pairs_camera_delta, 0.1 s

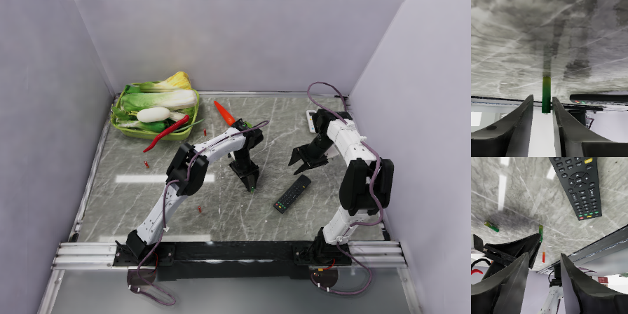R 221 39 952, -26 58 77, 40 79 -46, 39. L 57 112 1012, 14 77 62, 88 -38 27, 23. Camera 953, 2 -52 -85

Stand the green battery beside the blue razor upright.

R: position x=-7 y=-17 z=-20 rotation rx=+1.8 ry=-3.2 rz=-5.8 grip=+1 | L: position x=+1 y=-4 z=-4 rotation rx=+0.1 ry=+0.4 rz=-0.4 grip=+18
